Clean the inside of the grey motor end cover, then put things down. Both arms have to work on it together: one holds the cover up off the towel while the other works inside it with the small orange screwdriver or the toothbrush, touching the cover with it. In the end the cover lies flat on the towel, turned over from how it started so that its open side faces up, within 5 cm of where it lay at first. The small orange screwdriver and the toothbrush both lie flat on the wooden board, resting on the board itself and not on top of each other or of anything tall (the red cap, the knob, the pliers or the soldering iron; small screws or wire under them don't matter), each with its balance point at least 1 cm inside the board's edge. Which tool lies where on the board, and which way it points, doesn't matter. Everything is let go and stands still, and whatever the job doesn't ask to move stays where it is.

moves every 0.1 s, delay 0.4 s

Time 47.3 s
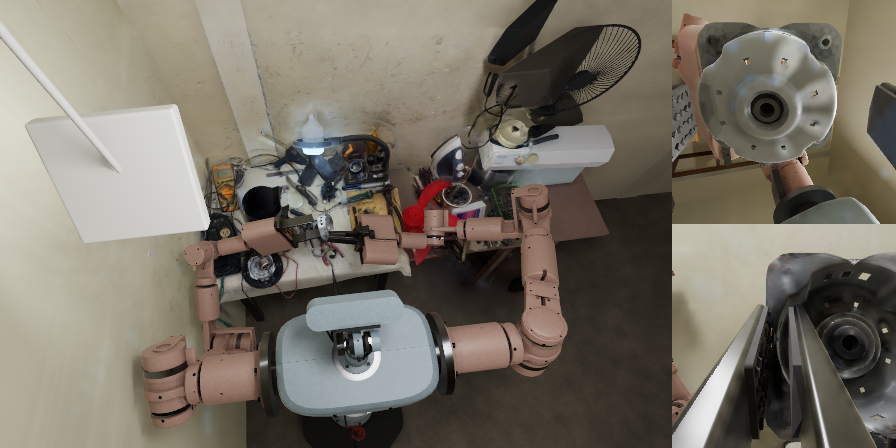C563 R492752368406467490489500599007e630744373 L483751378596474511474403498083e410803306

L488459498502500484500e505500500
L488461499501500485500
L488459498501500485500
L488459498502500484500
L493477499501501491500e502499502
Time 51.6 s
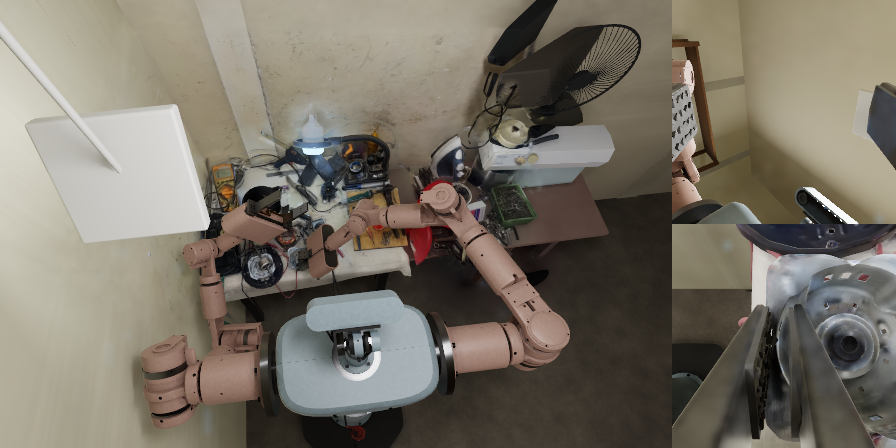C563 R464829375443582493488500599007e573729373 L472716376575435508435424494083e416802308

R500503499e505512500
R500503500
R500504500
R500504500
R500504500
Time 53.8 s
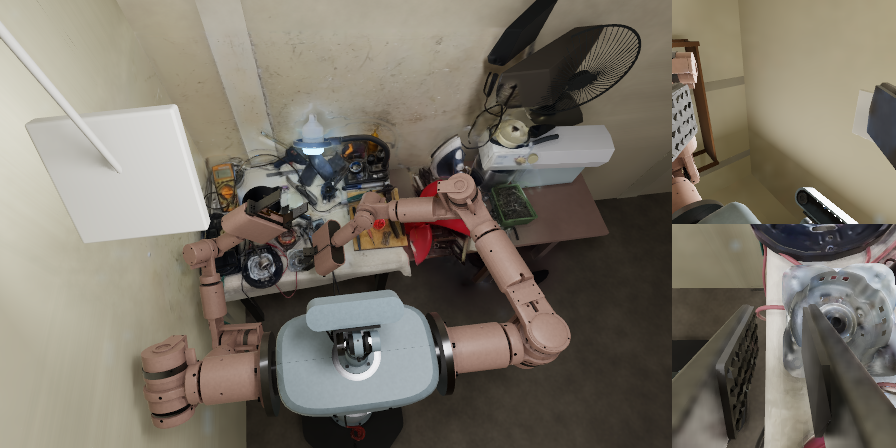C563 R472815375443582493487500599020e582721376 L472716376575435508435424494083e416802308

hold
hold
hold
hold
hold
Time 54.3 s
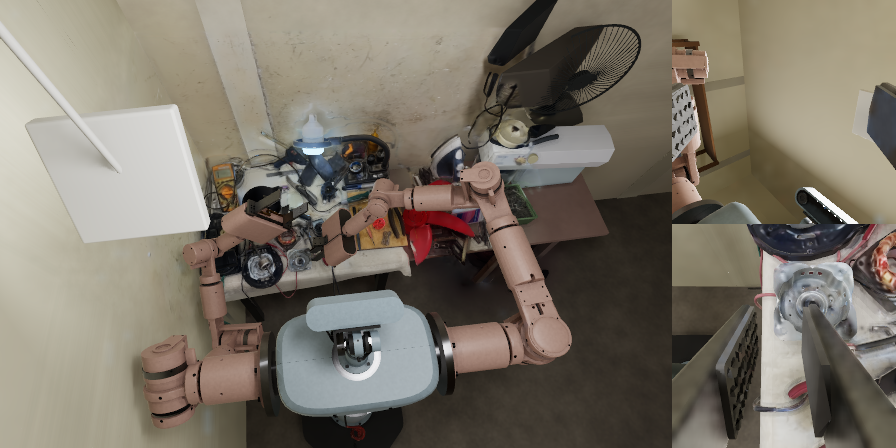C563 R477806377443582494488499599020e590713378 L472716376575435508435424494083e416802308

hold
hold
hold
hold
hold
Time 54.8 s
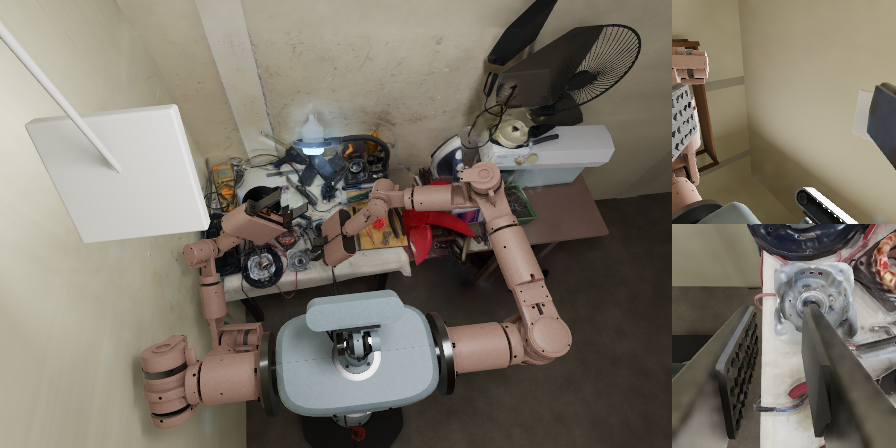C563 R477806377443582494488499599020e590713378 L472716376575435508435424494083e416802308

hold
hold
hold
hold
hold
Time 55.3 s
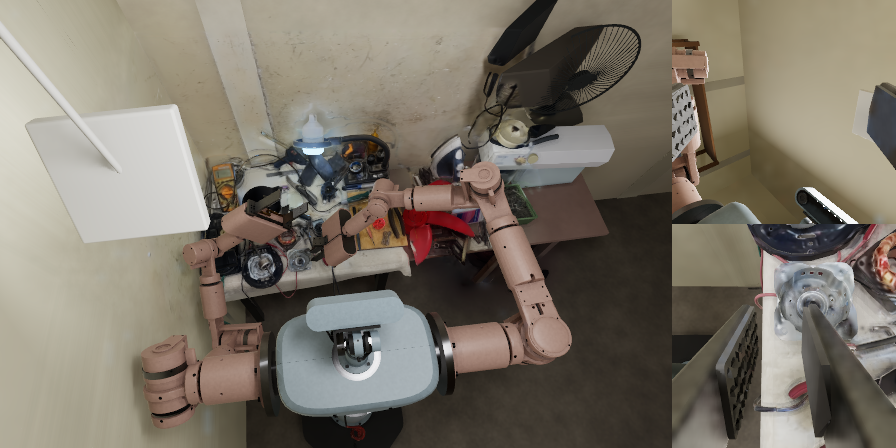C563 R477806377443582494488499599020e590713378 L472716376575435508435424494083e416802308

done
